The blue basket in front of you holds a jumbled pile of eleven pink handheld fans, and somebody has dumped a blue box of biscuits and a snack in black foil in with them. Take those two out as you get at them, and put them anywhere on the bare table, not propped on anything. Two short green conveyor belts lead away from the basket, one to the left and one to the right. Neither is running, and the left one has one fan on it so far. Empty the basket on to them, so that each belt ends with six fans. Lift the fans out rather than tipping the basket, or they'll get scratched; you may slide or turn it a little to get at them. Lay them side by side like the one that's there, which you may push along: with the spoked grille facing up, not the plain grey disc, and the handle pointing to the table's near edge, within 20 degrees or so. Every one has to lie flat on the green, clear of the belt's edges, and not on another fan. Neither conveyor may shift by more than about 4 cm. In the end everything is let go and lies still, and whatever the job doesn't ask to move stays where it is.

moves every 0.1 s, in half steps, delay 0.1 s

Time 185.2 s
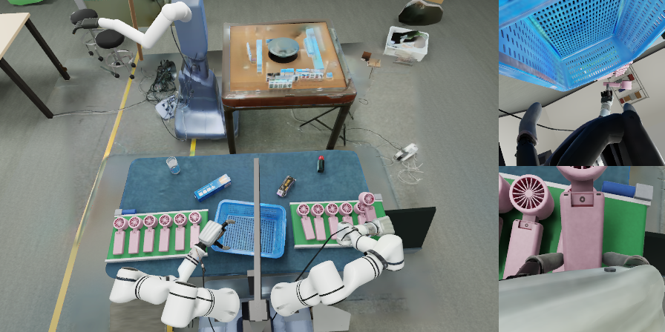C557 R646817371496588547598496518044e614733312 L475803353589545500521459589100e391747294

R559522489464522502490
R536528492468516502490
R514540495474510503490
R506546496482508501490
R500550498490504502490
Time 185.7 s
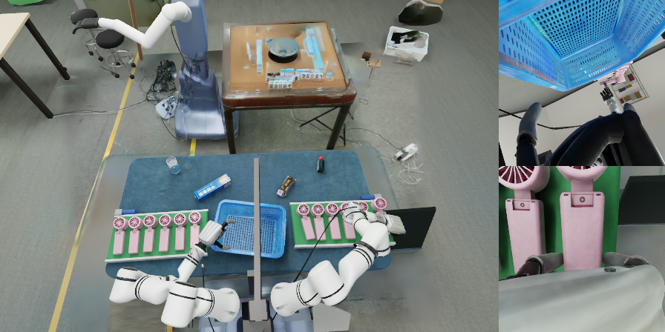C557 R659823367501598518600499503044e607736323 L475803353589545500521459589101e391747294

R498548498
R500538498
R500528498
R500514500500498500522
R500506500500500500521
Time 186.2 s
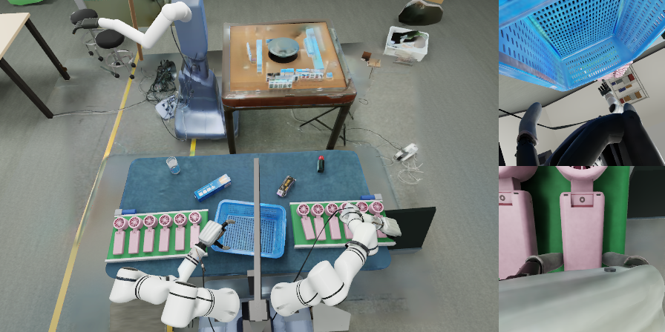C557 R659832367501599516600499502044e602744326 L475803353589545500521459589101e391747294

R500504498500500502518
R498504498500500502506
R498504498
R500504498
R500504498
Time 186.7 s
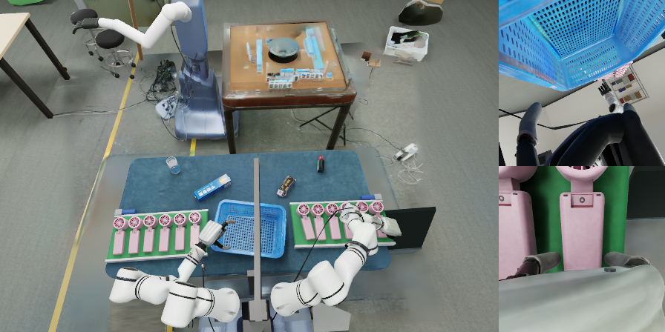C557 R659832367500599516600499502053e602744326 L475803353589545500521459589101e391747294

hold
hold
R498484500
R498466500
R502442498500504498500
R502430496500508498500
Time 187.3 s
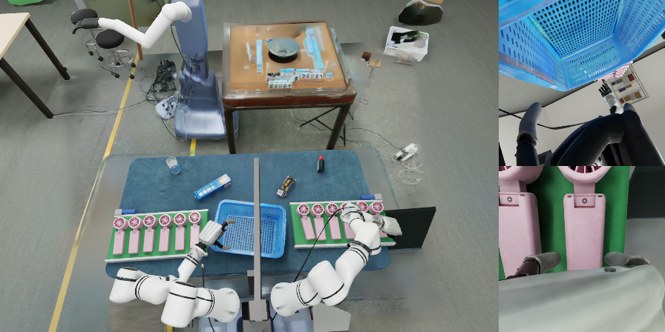C557 R658828367500599516600500502054e604741325 L475803353589545500521459589101e391747294

R500418494500516498500
R496410494500524500500
R492408492500532500540
R492408490502536498540
R493424488502532498528
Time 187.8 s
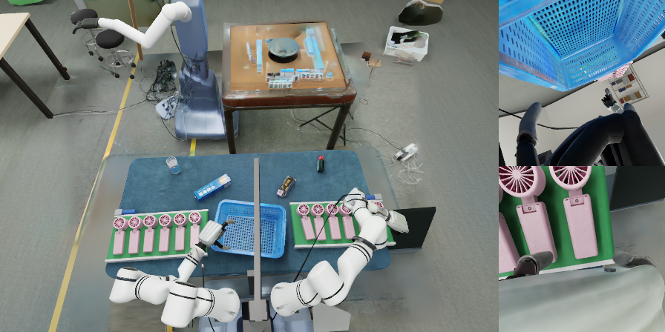C557 R657808364503599514598499482081e605730328 L475803353589545500521459589101e391747294

R494438490502526500514
R496468496502514500508
R500488502
hold
hold
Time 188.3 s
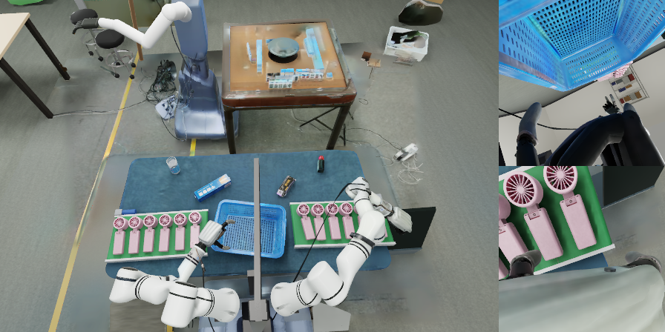C557 R657798362506599514595499468099e603726331 L475803353589545500521459589101e391747294

hold
hold
hold
hold
hold
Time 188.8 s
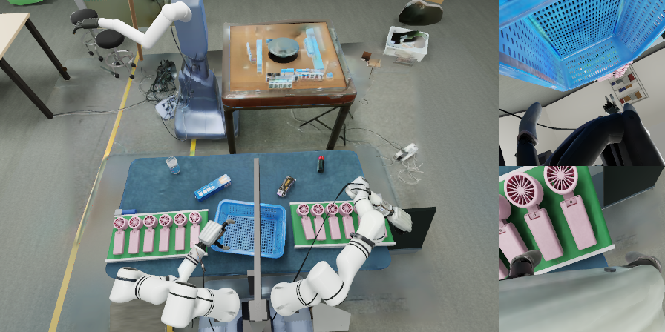C557 R656798362506599514595499468100e602726331 L475803353589545500521459589101e391747294

hold
hold
hold
hold
hold
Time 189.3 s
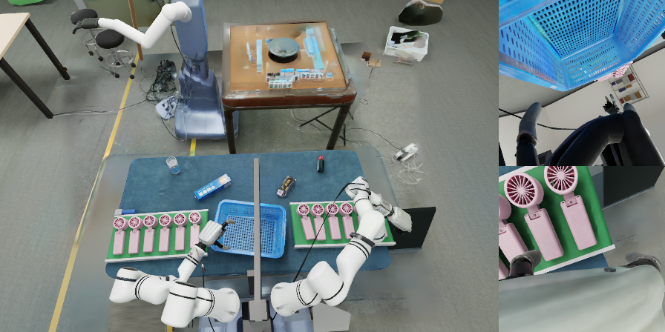C557 R656798362506599514595499468100e602726331 L475803353589545500521459589101e391747294

done
